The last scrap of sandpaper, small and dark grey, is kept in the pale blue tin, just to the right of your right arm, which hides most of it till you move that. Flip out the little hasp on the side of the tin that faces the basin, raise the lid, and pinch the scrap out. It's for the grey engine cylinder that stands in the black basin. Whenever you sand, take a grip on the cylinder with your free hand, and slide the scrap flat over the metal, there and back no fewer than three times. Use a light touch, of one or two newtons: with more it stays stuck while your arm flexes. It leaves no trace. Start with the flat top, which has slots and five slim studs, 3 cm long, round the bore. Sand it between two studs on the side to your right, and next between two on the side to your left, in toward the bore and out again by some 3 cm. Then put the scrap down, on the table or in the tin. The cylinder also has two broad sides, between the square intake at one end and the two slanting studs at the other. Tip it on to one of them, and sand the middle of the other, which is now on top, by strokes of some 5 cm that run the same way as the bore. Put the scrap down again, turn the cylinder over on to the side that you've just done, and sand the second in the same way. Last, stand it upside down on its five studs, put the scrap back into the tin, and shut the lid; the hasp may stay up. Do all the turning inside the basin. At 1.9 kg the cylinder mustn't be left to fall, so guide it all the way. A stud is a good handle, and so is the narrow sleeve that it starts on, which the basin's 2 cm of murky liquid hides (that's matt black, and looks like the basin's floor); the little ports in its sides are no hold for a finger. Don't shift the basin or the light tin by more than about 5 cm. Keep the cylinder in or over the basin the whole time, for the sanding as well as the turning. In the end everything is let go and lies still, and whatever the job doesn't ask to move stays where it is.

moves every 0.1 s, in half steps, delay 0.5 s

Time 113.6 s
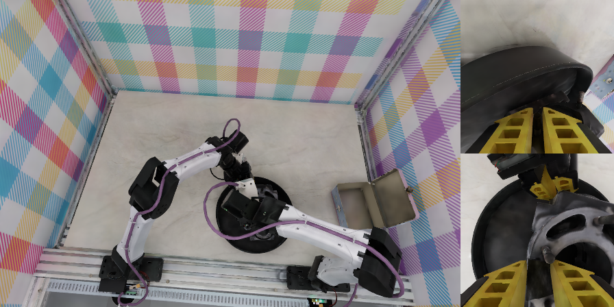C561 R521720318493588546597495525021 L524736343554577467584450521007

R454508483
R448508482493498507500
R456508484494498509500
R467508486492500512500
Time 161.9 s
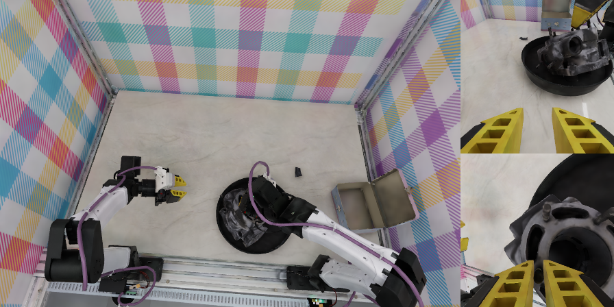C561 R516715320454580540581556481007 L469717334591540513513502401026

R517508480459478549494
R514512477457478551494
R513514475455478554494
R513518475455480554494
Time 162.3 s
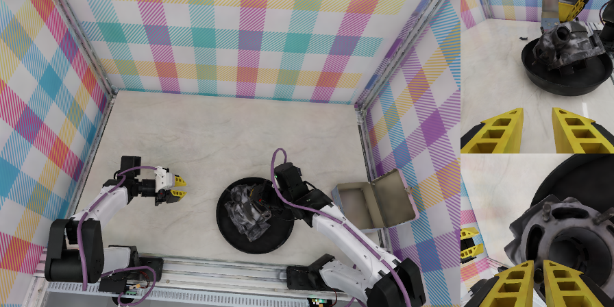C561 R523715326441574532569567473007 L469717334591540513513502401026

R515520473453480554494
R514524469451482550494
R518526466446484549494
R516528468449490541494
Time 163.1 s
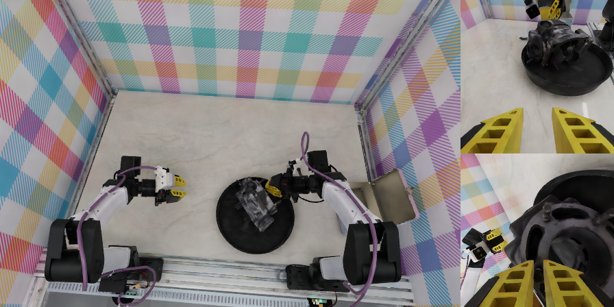C561 R535719336416552516542581458007 L469717334591540513513502401026

R507520464466498513494
R508516468471498510494
R510514469475498507494
R511514473476498505494
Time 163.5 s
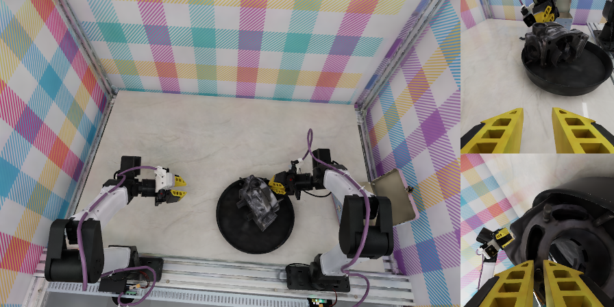C561 R538723339411543511533581451007 L469717334591540513513502401026

R516514479478500504494
R519512482480502504494
R519512480480502504494
R516512479482500503494
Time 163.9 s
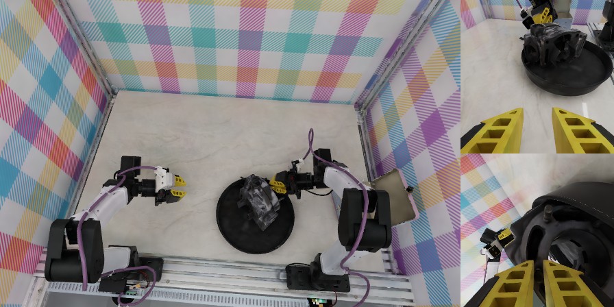C561 R539724340409541510531580449007 L469717334591540513513502401026

R514512479480500504494
R512510477480500504494
R512510477480500504494
R512510477480500504494
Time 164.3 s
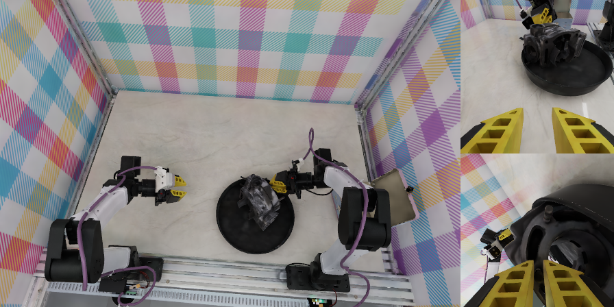C561 R540724341409541511530580449007 L469717334591540513513502401026

R510510478482498503494
R505508475482498503494
R501508473480498502494
R499508472480500502494
R499508472480500500494
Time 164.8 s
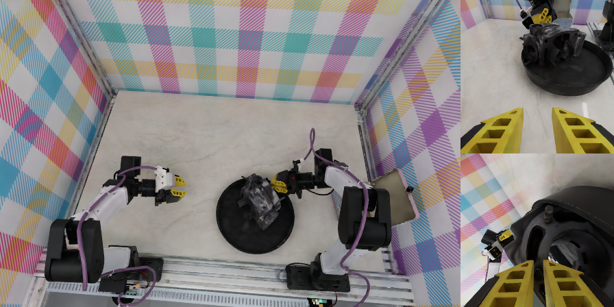C561 R541724341409541511530580448007 L469717334591540513513502401026

R497508474480500500494
R497508474480500500494
R497508474480500500494
R497508476480500500494
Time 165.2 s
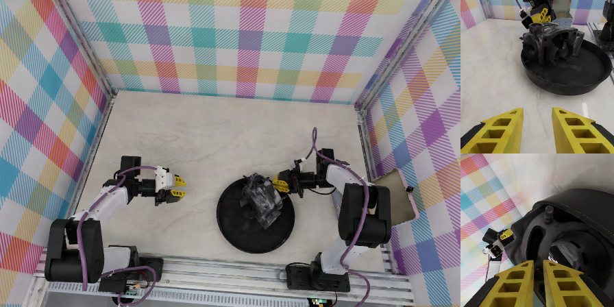C561 R542724342409539511529582450007 L469717334591540513513502401026

R495508476480500500494
R496506478480502500494
R496506478482502500494
R496506480482502501494
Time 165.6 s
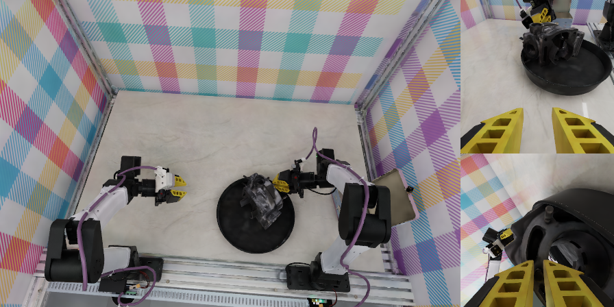C561 R542724342409539511529582450007 L469717334591540513513502401026

R495506483486500501494
R495506485488500500494
R495506487490500500494
R498506490492502500494
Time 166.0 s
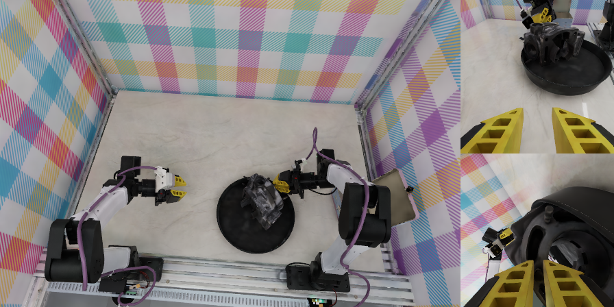C561 R542724341409539511529581449007 L469717334591540513513502401026

R498506492492502500494
R498506492494502499494
R500502500500500500520 L491512516496490509540
R500500508508500500520 L482526534494480520540
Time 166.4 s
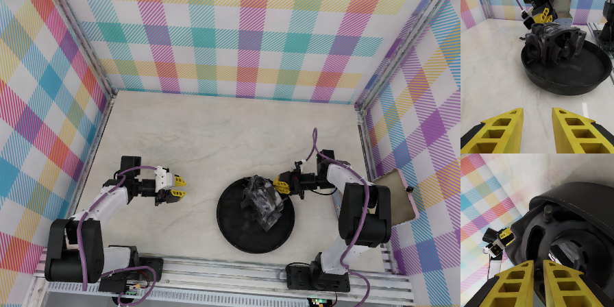C561 R542724340409540510529579447007 L469717334591540513513502401026

R505494513513500502515 L504540540492476534540
R505478527525498505500 L526552542493476546528
R514464530528498507500 L553548543498470551518
R524452528528498509500 L561538551502460553505
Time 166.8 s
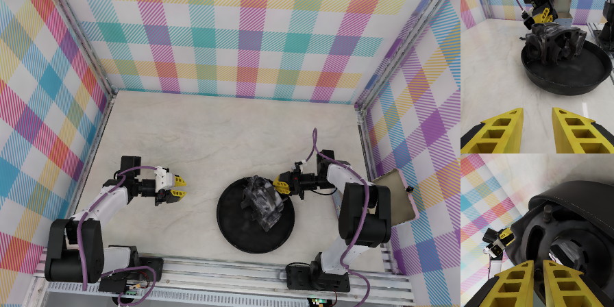C561 R542725340409540509529579445009 L469717334591540513513502401035

R532442530530498508500 L563510551512452540500
R535434534533498510500 L561482551519448527500
R531428535533498512500 L561460551525448515500
R521442535534496510500 L559442543527450503500
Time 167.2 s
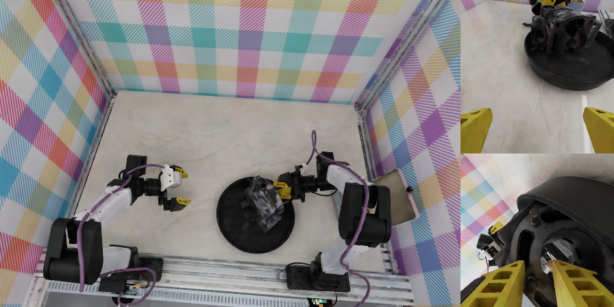C561 R543727338411544507532573440025 L472723336584552515518499402090

R513460536536496505500 L560430537527454495500
R509474537537494501500 L561416533530456486500
R506476544537496503500 L550416537528460484500
R507472546542494498500 L549408531526462479500
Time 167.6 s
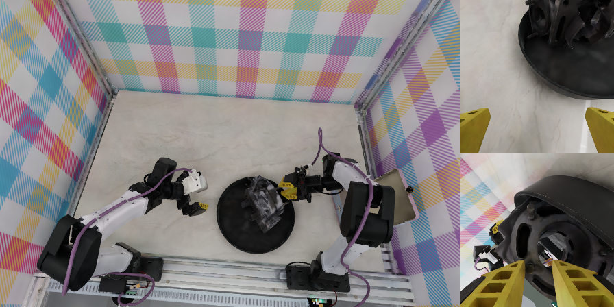C561 R548724336412547505534571439025 L485727334570568521526504403092

R505468548547492493500 L549402523525460473500
R505466548553490488500 L557392509526462466500
R502458553551490492500 L544402518523466469500
R501452559559490489500 L539394521521466463500
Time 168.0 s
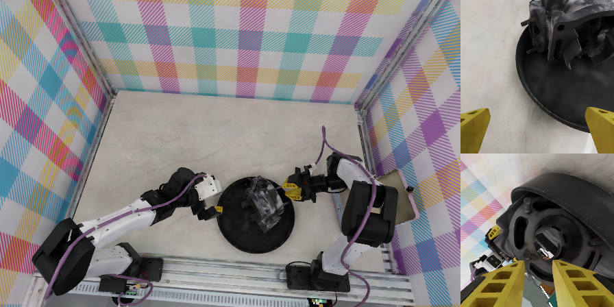C561 R551724335413550502538570440025 L495724331565569533536510407092

R500448561564486485500 L538384517520464457500
R500446565570484482500 L544374504521466453500
R504446571572484482500 L548364497520472445500
R507450576573484480500 L547362499519476441500
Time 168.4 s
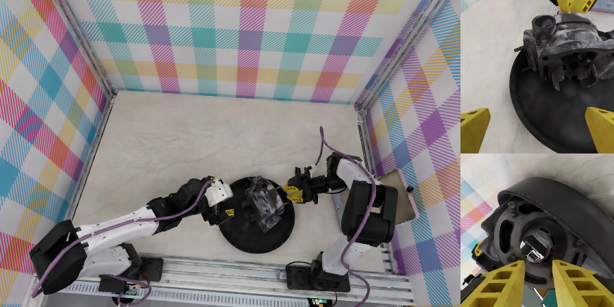C561 R553727333417556499546566441025 L503718327566563541544512411092

R505450578572484482500 L541368502517478442500
R506452582574484482500 L546408497516482444500
R506454582573484480500 L550448494512484447500
R504454583572484482500 L547484493511486453500
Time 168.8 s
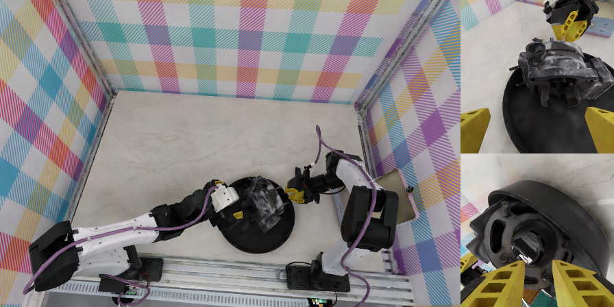C561 R554728332425566498558564449025 L509710323569554548551510415092

R504458581571484480500 L527530503508486466500
R505462578569484478500 L509536515506484470500
R505462577568484481500 L502520522508482470500
R504456583568486483500 L494520520506484478500
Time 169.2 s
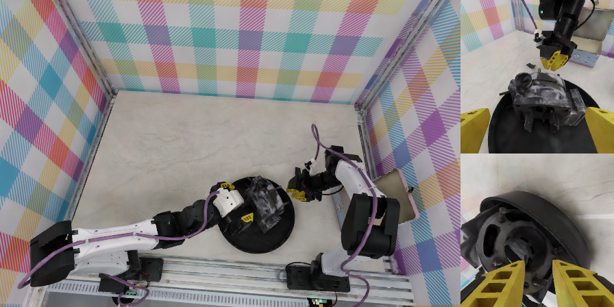C561 R556729334435576502570560460025 L516700318578537551554503416092

R502452585568486483500 L485524517506484487500
R503448587568486483500 L476538515503486495500
R498444586565486487500 L478532514502486498500
R501440589566486485500 L478544514500486502500
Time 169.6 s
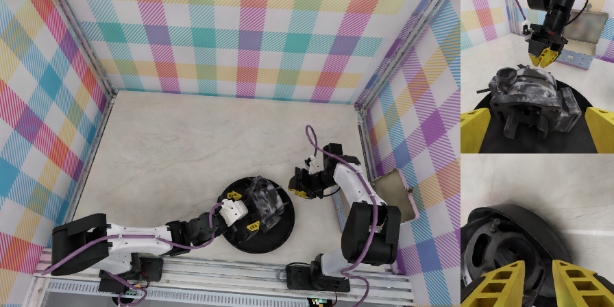C561 R559731336448585508580552471025 L520711315580533550553501415092

R502436593570486482500 L476548515501486504500
R500434592570484482500 L476548515501486504500
R505426599575486477500 L481526516502486500500
R510418604579488475500 L491496518504486491500
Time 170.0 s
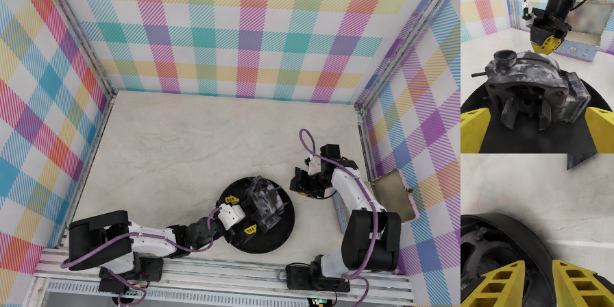C561 R562733338460590515588543478025 L519720315579534551554501416092

R513408608584490469500 L498480521506486487500
R514398611585492467500 L496482519506486489500
R514384613588494469500 L494488520506486491500
R504390605578494481500 L494490520505486493500
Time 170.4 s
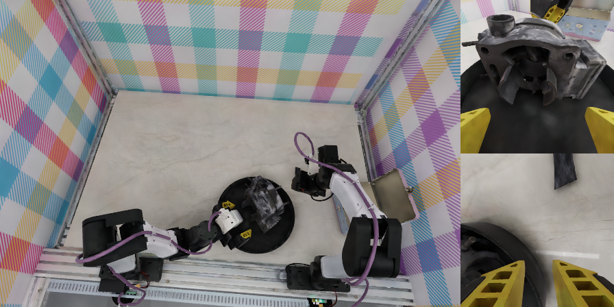C561 R565734340472593524593533483025 L515731314576542550553504415092

R506380605580494480500 L493490518505486493500
R497366611585494486500 L496488513505490493500
R487372602578490491500 L498490509503494495500
R481378593569488499500 L498496502
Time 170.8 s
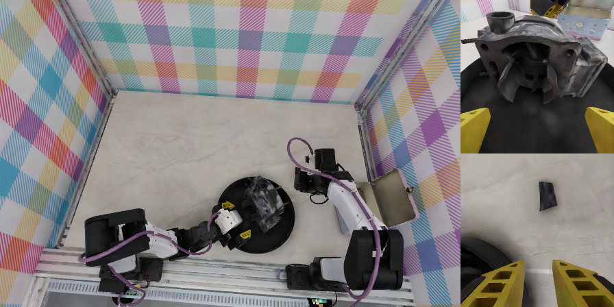C561 R570733344489592539598517489025 L516731314576541550554503416092

R478366596575488500500
R476376586569486501500
R473380579564486504500
R471412583568486503500
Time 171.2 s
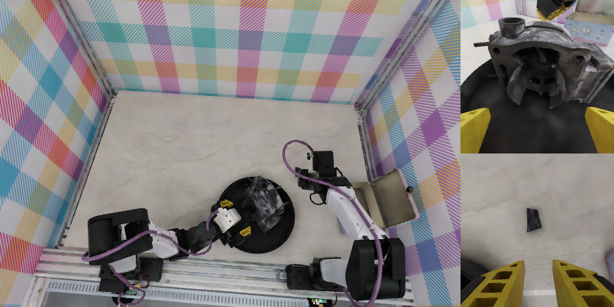C561 R574729349502585553599505488025 L515730316575537555558503419092

R468446588573486500500
R468450586571486500500
R470452577560486503500
R473446570552486504500
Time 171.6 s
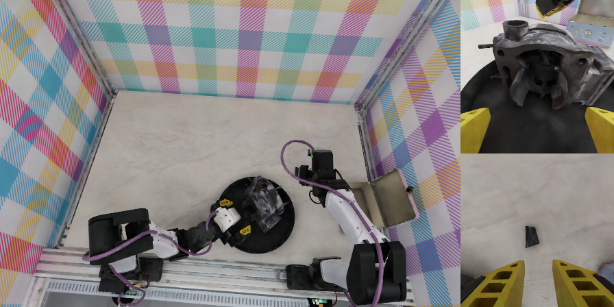C561 R575726353506579561599502487025 L515730317574537556559503419092

R473454558544484506500
R471464550538484505500
R471462550536484505500
R470452557536484505500
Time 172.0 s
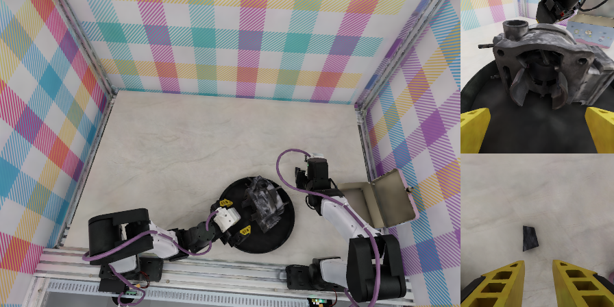C561 R575735353509574567599500487025 L515730317574537556559503419092

R469446561538482507500
R468442563538482507500
R469442561538482507500
R468440563538484507500
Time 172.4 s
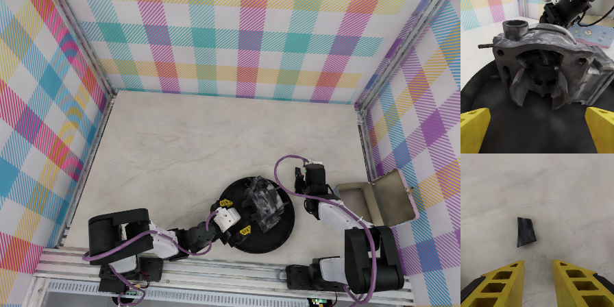C561 R575742351510575566599499486025 L515730316574537556559503419092

R468440563538484509500
R468442565538484509500
R469442563536484509500
R468438567538484509500
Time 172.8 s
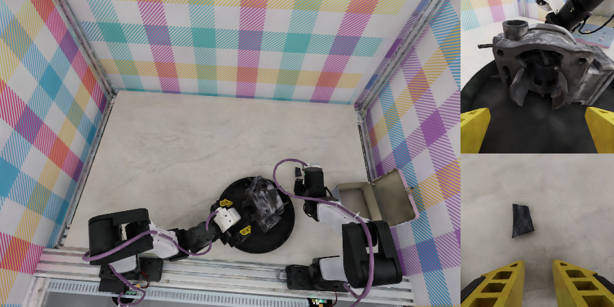C561 R576746349511576564599497487025 L515730316574537556559503419092

R469432569540484508500
R469430569540484508500
R469428569540484508500
R469428569540484508500
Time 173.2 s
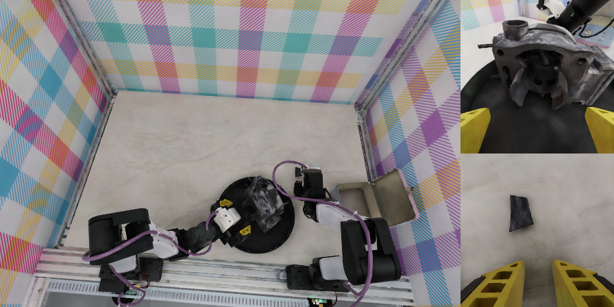C561 R576748348511578562599497487025 L515730316574537556559503419092

R469428571540484508500
R468430567538484509500
R471434563536486509500
R476440556532490508500
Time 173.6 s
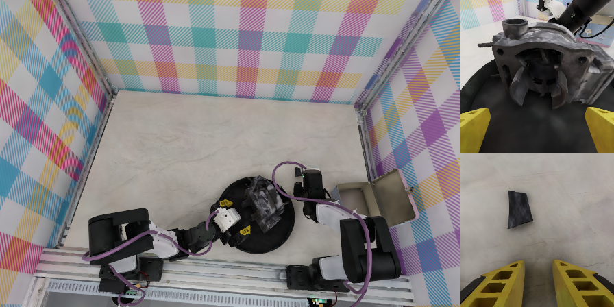C561 R576749348511578562599497487025 L514730316574537556559503419092

R483444548528494507500
R490452541524496506500
R494458534521498504500
R499468525515500503500
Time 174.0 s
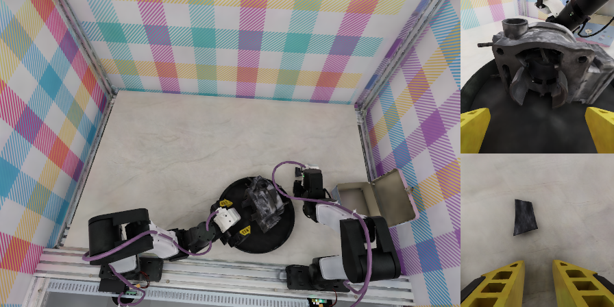C561 R575748350508575565599498490025 L514730316574537556559503419092

R501480514508502500500
R503492506
R504500501
R504504497
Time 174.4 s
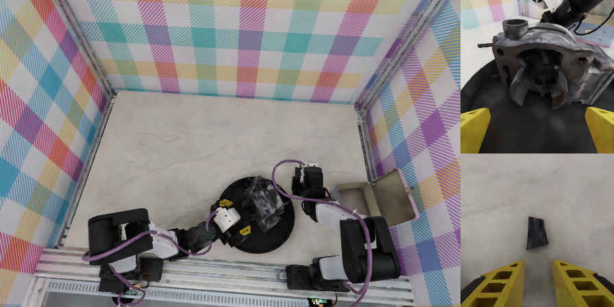C561 R572744354504570571600501494025 L514730316574537556559503419092

R504504497
R504504497
R504504497
R504504497
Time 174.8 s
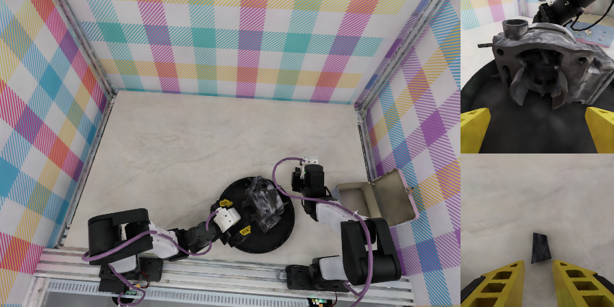C561 R572740357503566575600502495025 L514730316574537556559503419092

R504504497
R502504498
R502504498
R502504498
R505518513500498500519 L514504509502504500500
R505528526500496500519 L525508515502510500500
R502536532498494500510 L533508522504512499500
R502536532500492500500 L540506527506510499500
R497528529502492500500 L542496528507510495500
R496524523504492501500 L540492527507508493500
R496522519502492502500 L534492526507506495500
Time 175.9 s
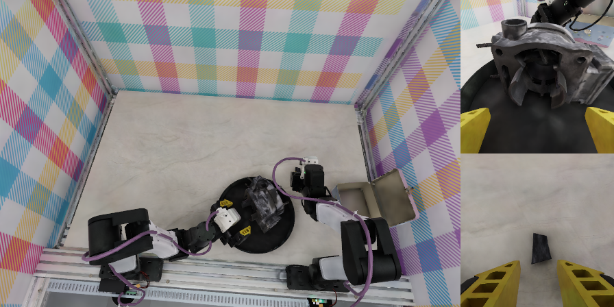C561 R572741358503566575600502495038 L515730316575537555558503418092

R496522513502494502500 L529494525505504495500
R498524511500494500500 L529494523505502495500
R497526507 L527498525505500495500
R497530505 L525500526506500497500
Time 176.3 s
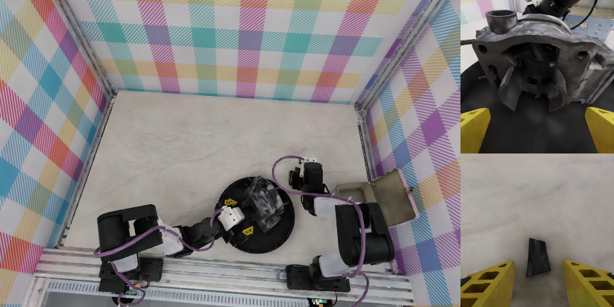C561 R573746361503567574600501495043 L518733317577539550553504415092

R496524503 L521498524505498495500
R498520500 L517494523505498495500
R498516500 L514494522505498495500
R498516498 L512492520505498495500
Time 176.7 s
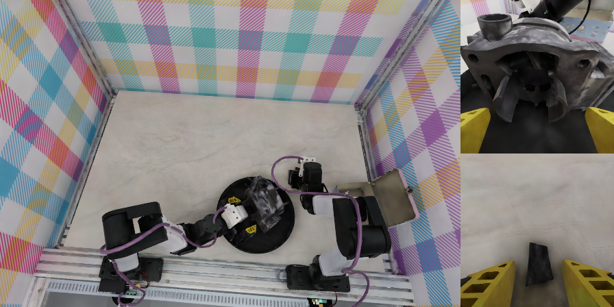C561 R573748363502566575600502496043 L521733318579539548551504414092

R497518496 L512494520505498495500
R499520496 L512494522505498495500
R499518496 L512494518506498497500
R499512496 L506492511
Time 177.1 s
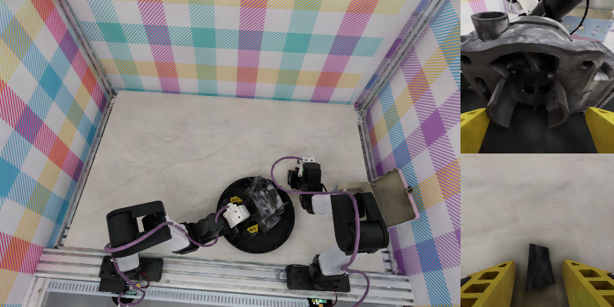C561 R572749363502566575600501496043 L523734319579539548550504414092

R499508494 L505494503
R498508492
R500508492
R500508492
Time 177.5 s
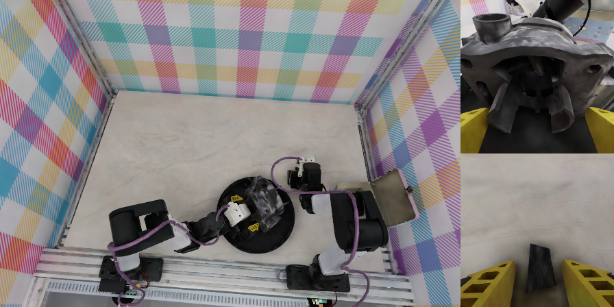C561 R572750364501566575600502497043 L523734321579538549551504414092

R500508492
R500508492
R500508492
R500508492
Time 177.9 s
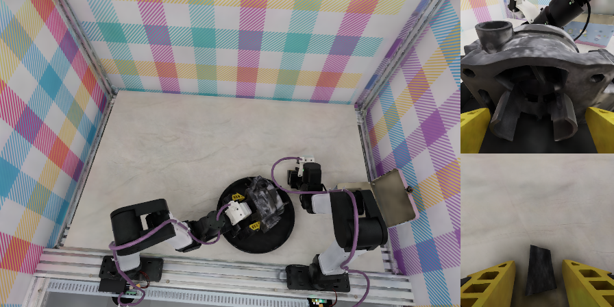C561 R572750364500565576600502498043 L524732322579536549551505414092

R501508494
R499508494498500500495 L498502502500500500495
R499508494498500500495 L497502505500500500495
R501500494498500500492 L497500505500500500492
R501492494496500501492 L497498505500500498492
R503514471484500499492 L496498503500500498492
R502536449469500498492 L498498500500500498492
R503544440463500499492 L498498500500500500492
R498512447465498499492 L498498498500500500492
R493482453465496499492 L498498500500498500492
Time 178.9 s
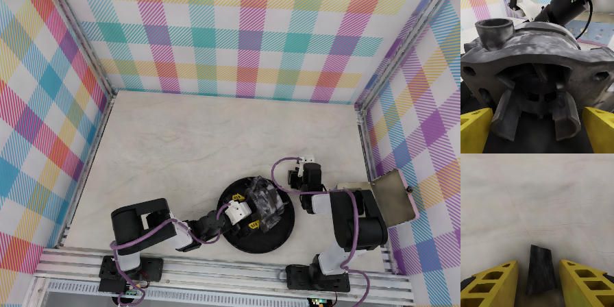C561 R572750364500565576600502499036 L524733322579536549551505414084

R488454458467494498495 L498498500500498500495
R488456470477496498495 L498498500500500500495
R485428487489496498506 L498498498500500500506
R483406495498494498500
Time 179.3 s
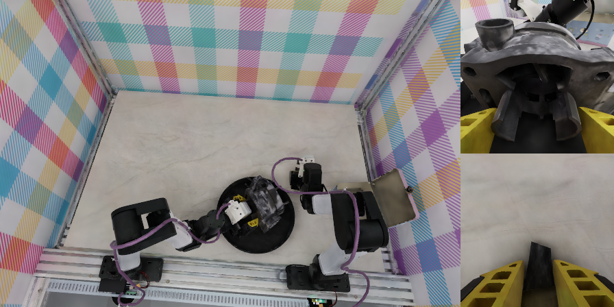C561 R572750363500567574600502499026 L524733322579536549551505414075

R478380502504492499500
R481386508510494500500
R478390500508492500500
R472396491504490501500
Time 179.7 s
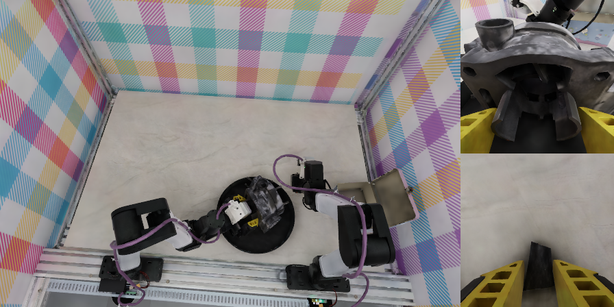C561 R572748356500578562600501499026 L524733322579536549551505414075

R467382490506488501500
R471388496508488500500
R464390493508486500500
R457394488504484501500
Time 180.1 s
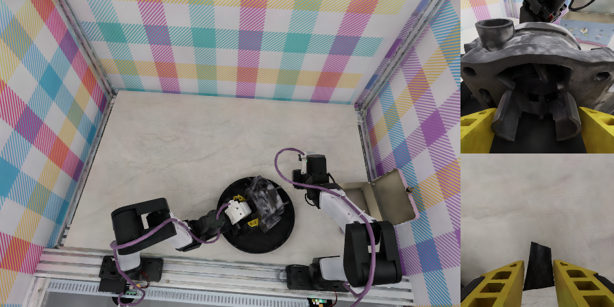C561 R571737355499579561600501501026 L524733322579536549551505414075

R448386486504482501500
R457394490507484503500
R460394481507484503500
R458396474502484502500
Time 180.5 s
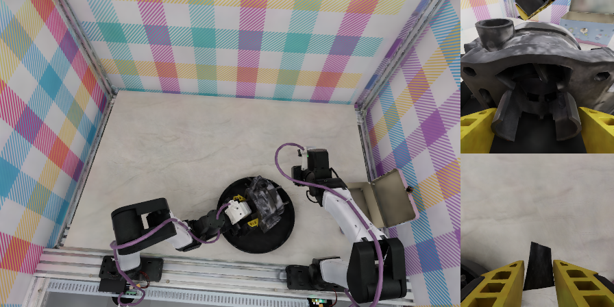C561 R568726353496579561600501506026 L524733322579536549551505414075

R451384467502480502500
R458394474504484501500
R464400462504484501500
R466404452502484502500
